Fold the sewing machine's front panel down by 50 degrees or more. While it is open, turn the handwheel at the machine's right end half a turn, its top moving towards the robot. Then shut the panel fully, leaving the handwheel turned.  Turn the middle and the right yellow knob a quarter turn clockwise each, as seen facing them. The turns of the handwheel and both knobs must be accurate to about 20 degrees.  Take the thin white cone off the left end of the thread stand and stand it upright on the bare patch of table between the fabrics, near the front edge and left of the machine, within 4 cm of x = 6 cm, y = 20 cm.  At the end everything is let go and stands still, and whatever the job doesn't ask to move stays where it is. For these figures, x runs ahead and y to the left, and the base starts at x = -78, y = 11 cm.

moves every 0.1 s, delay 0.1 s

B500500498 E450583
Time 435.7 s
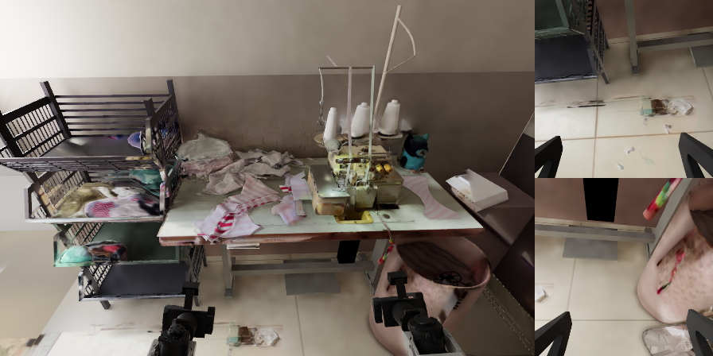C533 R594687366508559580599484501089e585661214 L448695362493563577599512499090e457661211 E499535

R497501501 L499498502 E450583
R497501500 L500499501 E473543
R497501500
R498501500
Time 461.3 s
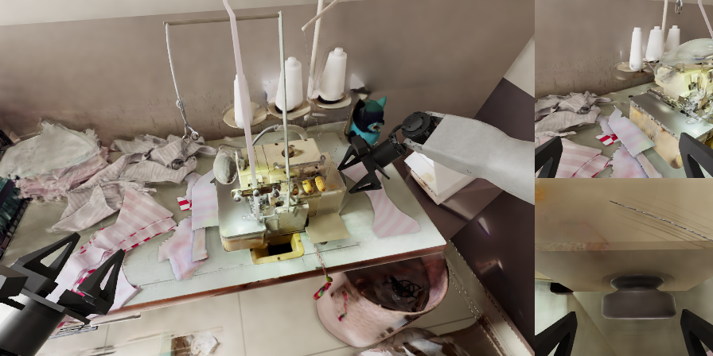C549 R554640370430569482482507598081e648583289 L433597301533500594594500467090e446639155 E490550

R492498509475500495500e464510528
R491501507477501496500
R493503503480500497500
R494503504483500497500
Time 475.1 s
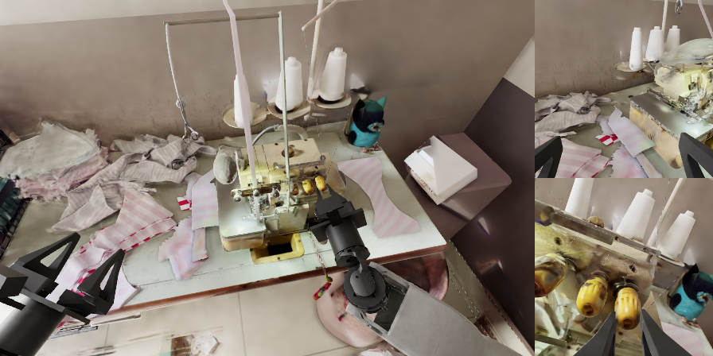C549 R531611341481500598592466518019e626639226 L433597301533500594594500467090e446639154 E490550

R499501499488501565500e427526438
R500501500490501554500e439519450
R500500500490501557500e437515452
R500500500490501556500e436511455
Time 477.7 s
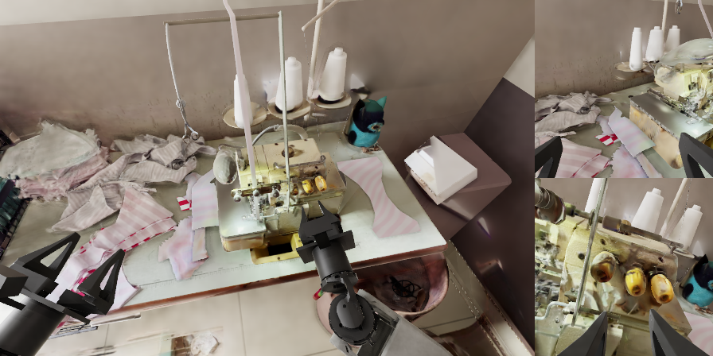C549 R523612330481502598590460518032e617644215 L433597301533500594594500467090e446639154 E490550

R504496514508500468500
R504495515503501489500
R500498507
R498502501e496502498
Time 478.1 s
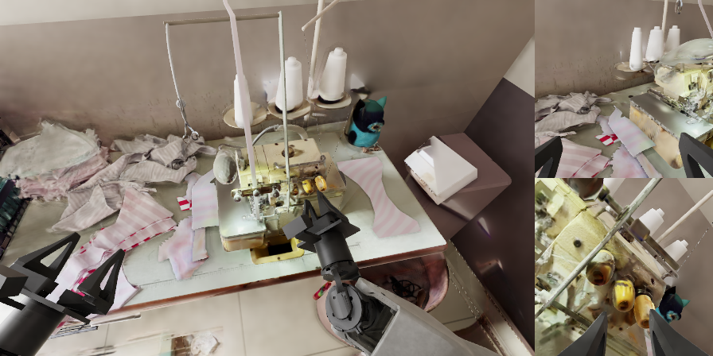C549 R524610335482499598569428512032e625640229 L433597301533500594594500467090e446639154 E490550

R499502499
R499502499
hold
hold
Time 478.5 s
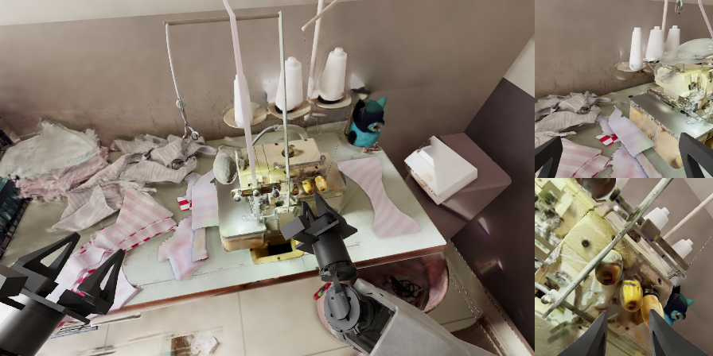C549 R523612334481501598569429514032e624640229 L433597301533500594594500467090e446639154 E490550

hold
R500499504
R499498508
R498498510
R498498510
R498499509e491504499
R498500508e490505497
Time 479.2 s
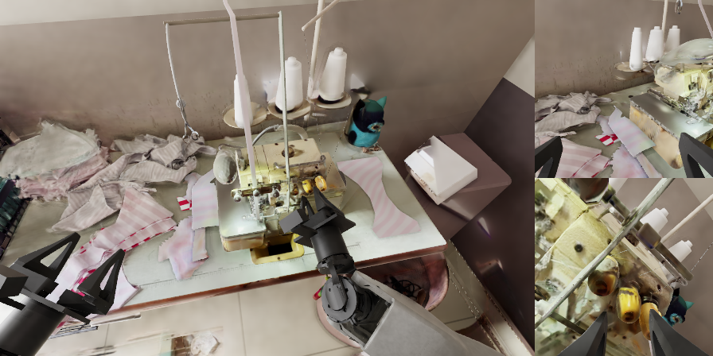C549 R523611338482501598568428513032e623641231 L433597301533500594594500467090e446639154 E490550

R499499504501500501480
R498501500500500501480
R499501499500500500490
R500500500500500500494
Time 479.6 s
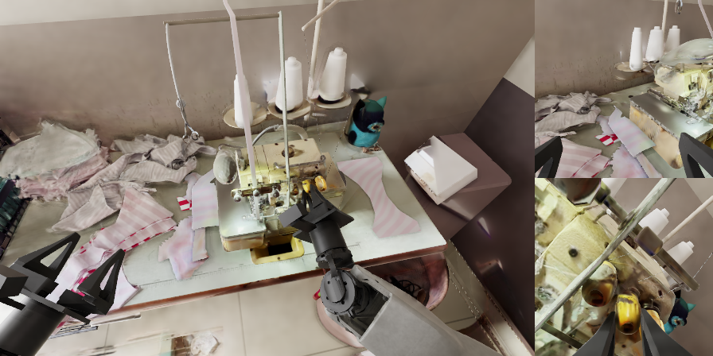C549 R523611340482500598569429513020e620642230 L433597301533500594594500467090e446639154 E490550

R500500500500500500494
R500500500500500500494
R500500500497500519504
R500500500493500539500
R498501498491500548500e443521441
R499502498492500539500e451515452
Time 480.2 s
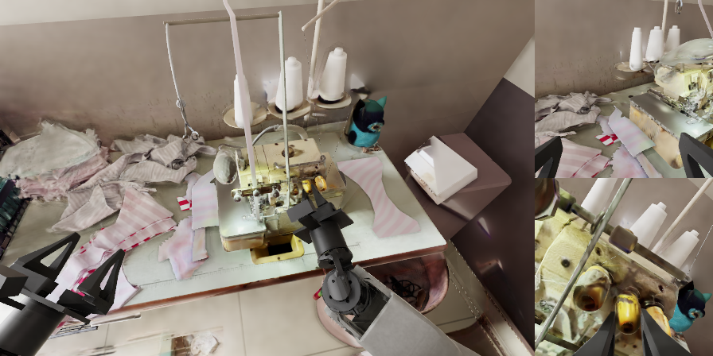C549 R523611340481500598585449516020e613645222 L433597301533500594594500467090e446639154 E490550

R499501498492500540500e450511455
R499501498494500532500
R498502498493500532500
R499500499495500526500
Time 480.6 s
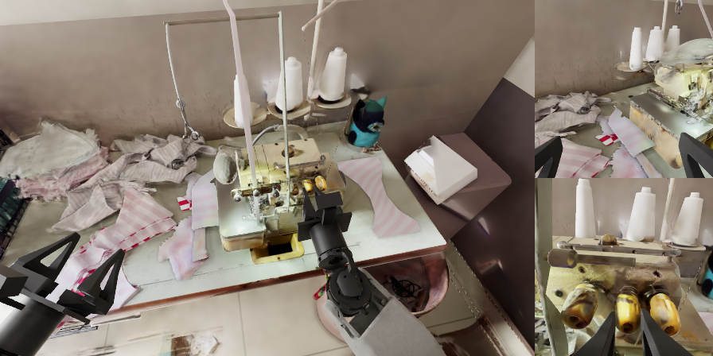C549 R523611340481500598598497519020e597649207 L433597301533500594594500467090e446639155 E490550

R498500499494500531500
R499500499495500526500
R499500499497500514500e487500491 Le501500500
R499500499499500504500e509500506 Le501500500
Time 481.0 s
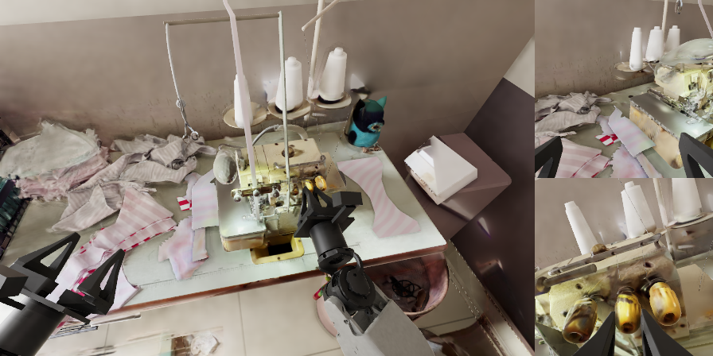C549 R523611340482500598593532518020e586650199 L433597301533500594594500467090e446639155 E490550

Re521500513 Le500500500
R500500500497500519500
R500499500497500519500e494500496 Le500500500
R499499499498500510500e504500502 Le500500500
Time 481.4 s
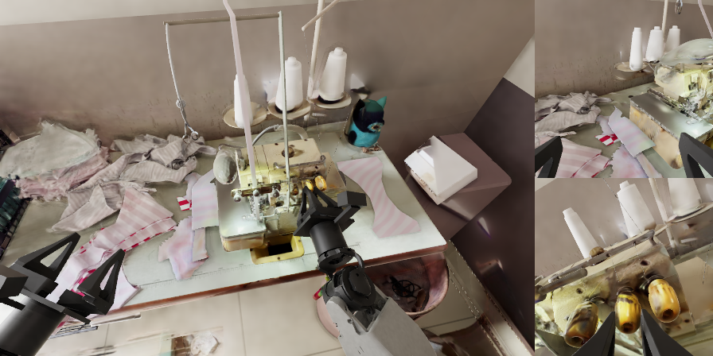C549 R523611340482500598587546516020e589650201 L433597301533500594594500467090e447639155 E490550

Re521500513 Le500500500
R500500500497499519500
R500500500497499519500e497500497 Le500500500
R498499499498500515500
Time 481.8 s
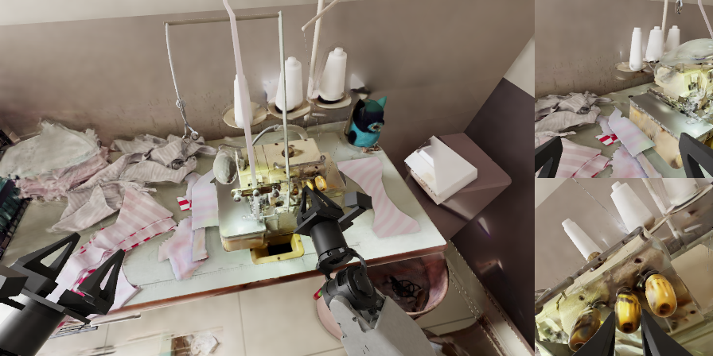C549 R523611340481500598578561515020e590650202 L433597301533500594594500467090e447639155 E490550

R499500500499500505500e507500505 Le500500500
R500499500499500508500
R500499500499500505514
R499499500500500502508
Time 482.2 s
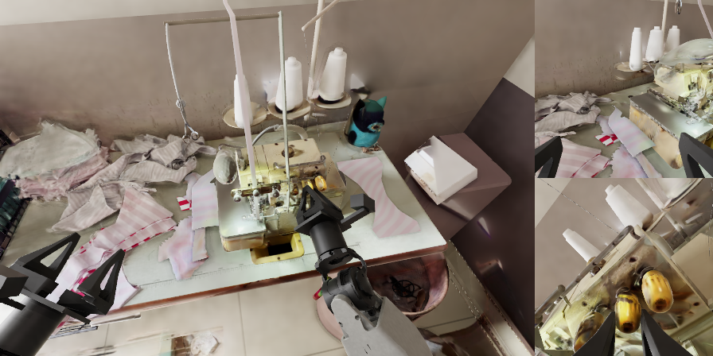C549 R523611340482500598570570513021e589650201 L433597301533500594594500467090e447639155 E490550

hold
hold
hold
hold
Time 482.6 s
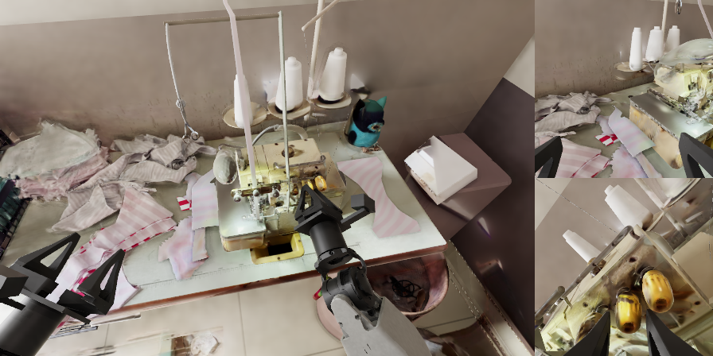C549 R523611340482499598570570513028e589650201 L433597301533500594594500467090e447639155 E490550

hold
Re510500506 Le500500500
R502500491
R502500491e520497502 Le500500500
R502500494e522497508 Le500500500
R502500490
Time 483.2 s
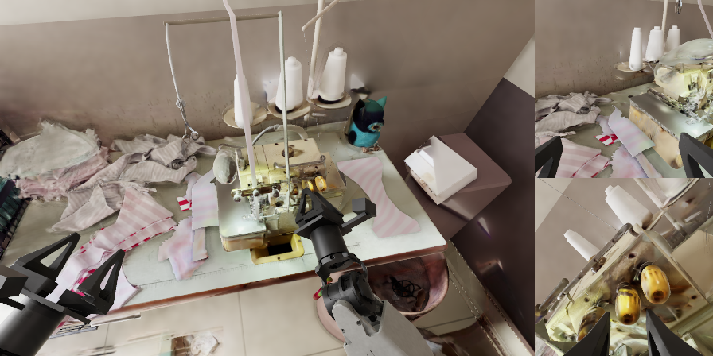C549 R523611338482500598569571513028e593649201 L433597301533500594594500467090e447639155 E490550

R503497492e520497504 Le500500500
R508498485
R506500489e523494499 Le500500500
R511501484
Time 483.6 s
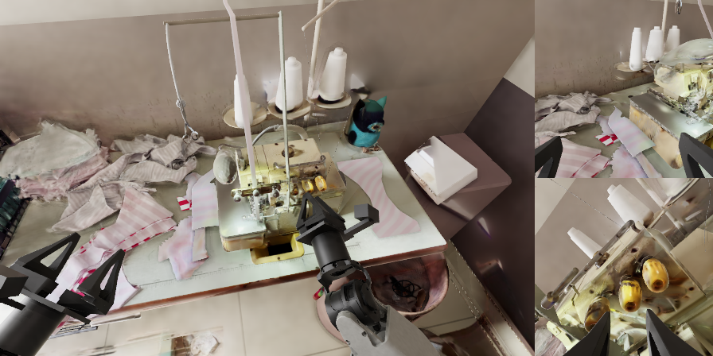C549 R524611334482499598569571514028e599648202 L433597301533500594594500467090e447639155 E490550

R507500489
R504500493
R501500498
hold
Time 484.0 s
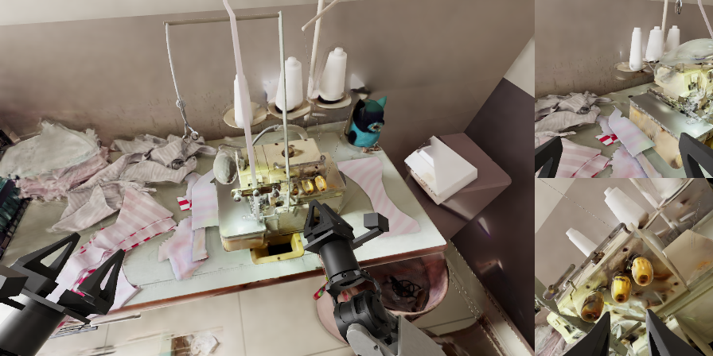C549 R527611330482500598570570513028e605646200 L433597301533500594594500467090e446639155 E490550

hold
R510499499502497496500 L502501516500503500500
R519498498505494492500 L503501532500506500500
R528499496507492488500 L504499545500508500500
R520503495504494490500 L500497535501506501500
